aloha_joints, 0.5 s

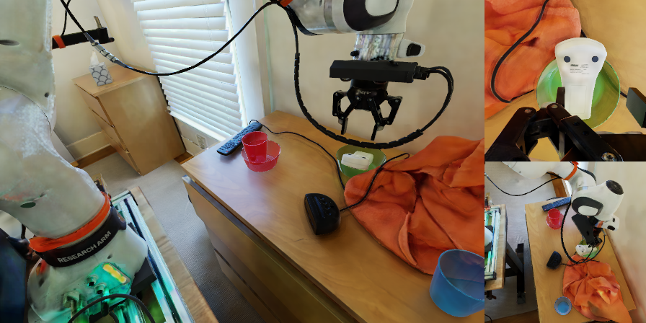R joints -10 30 -3 -101 -4 123 -28, 602 -156 123, -17 -7 -98, -30 95 -1, 66. Camera 115 -424 464, 39 69 -61, 80 -58 -15
[-0.170, 0.518, -0.057, -1.756, -0.068, 2.138, -0.494, 0.74]

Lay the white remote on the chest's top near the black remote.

[-0.174, 0.527, -0.058, -1.743, -0.061, 2.140, -0.506, 0.74]
